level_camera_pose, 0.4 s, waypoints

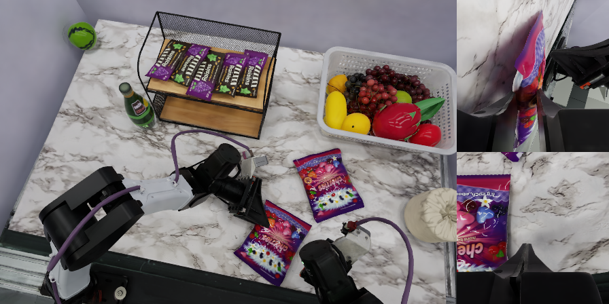R 191 741 -11, 13 86 50, 87 15 -48, 0. L 80 745 80, 85 41 -33, 38 -91 -13, 21. Camera 779, -1 94 33, 100 1 0
R548685247513586550587515452000 L520686270585541467538409487021

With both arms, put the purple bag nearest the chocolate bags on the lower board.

R543662253497577564596519482041 L502674283596528492529406515000
